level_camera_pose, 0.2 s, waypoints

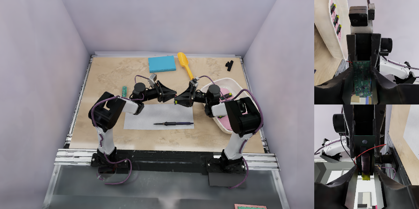R 89 795 460, -98 1 20, 1 100 -3, 28. L 74 797 497, 95 2 32, 1 -100 3, 29. Camera 977, -2 88 48, 100 2 0
R522699365402501520501600497028 L519699374595502532501400503029

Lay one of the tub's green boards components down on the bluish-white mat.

R522699365402501521501600497013 L518699374595502532501400503010
